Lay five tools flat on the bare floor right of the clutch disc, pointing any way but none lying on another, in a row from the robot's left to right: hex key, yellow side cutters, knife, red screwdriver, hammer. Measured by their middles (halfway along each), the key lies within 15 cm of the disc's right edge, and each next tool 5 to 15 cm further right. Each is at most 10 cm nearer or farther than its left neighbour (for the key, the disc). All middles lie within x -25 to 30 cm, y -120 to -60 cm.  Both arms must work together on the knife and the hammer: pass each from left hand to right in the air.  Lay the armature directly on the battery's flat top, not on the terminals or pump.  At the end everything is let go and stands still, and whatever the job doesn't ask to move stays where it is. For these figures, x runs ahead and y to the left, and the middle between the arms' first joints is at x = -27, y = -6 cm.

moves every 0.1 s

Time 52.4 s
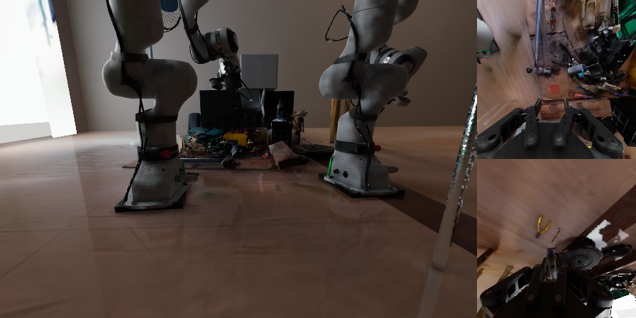C514 R669521523473588539419501441030e613400429 L500511489517598495519502598057e453404385

R563525513499516499490 L460495480502506499500
R562528513499517499490 L459495479502506499500
R561531512498517499490 L460495479502507500500
R557539510498516499490 L460498479502507500500
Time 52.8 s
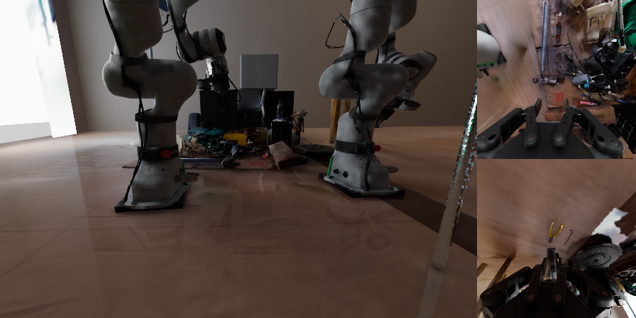C514 R682525527478586546410500456030e617402440 L486512485518598495521502598057e452407377

R554545509498516499490 L459500480502507501500
R551549507498516499490 L458502481502507502500
R544555505498516498490 L460508481502507502500
R538559504498516498490 L462514482502507502500
